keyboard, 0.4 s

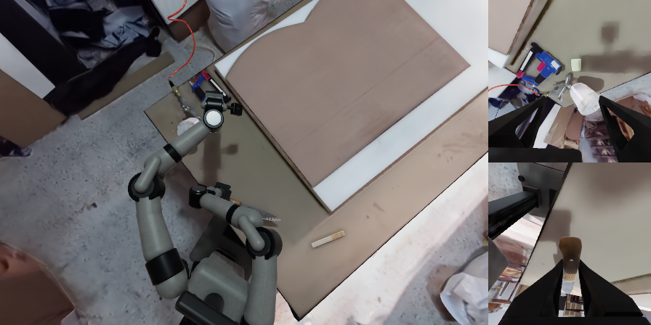R -78 1056 32, 27 95 -16, 32 7 94, 24. L -130 912 378, -17 98 13, -7 12 -99, 89. Camera 1128, 0 98 18, 100 0 0

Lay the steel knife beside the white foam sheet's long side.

R> r1 x24 L> x1
